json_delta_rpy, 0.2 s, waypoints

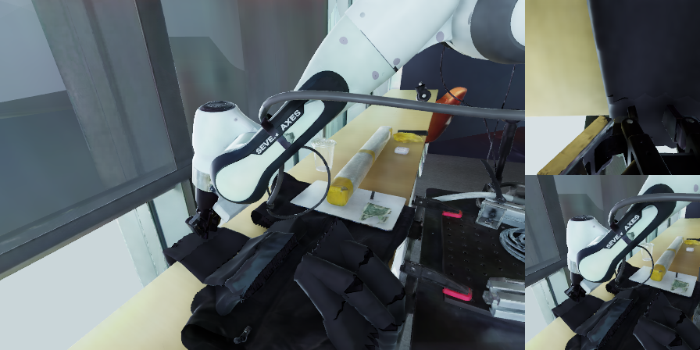R 790 230 44, 29 1 -96, -1 100 0, 31. Camera 341 578 444, 54 -73 -41, -82 -56 -9

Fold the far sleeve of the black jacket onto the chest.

{"arm": {"position": {"x": 1.4, "y": -4.0, "z": -3.3}, "rotation": {"roll": -0.3, "pitch": 0.1, "yaw": -0.2}, "grip": 0.00}}
